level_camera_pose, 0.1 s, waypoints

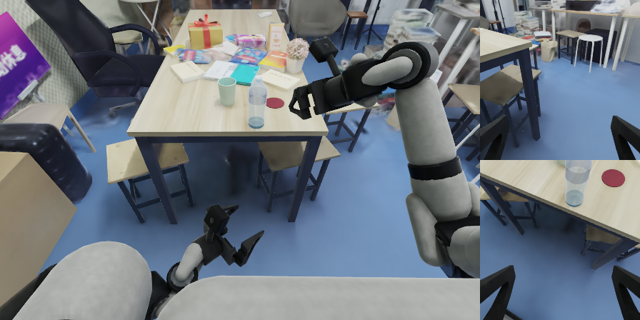R 164 309 497, -33 67 66, 89 -1 45, 90. L 16 508 295, 77 10 63, 63 0 -77, 89. Base. Camera 588, 0 71 70, 100 0 0
R541577374467567566589499545090 L504627324577510563563500423089 B500500500

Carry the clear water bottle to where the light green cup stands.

R541577374466567566589500546089 L504627324577510563563499423089 B510501500
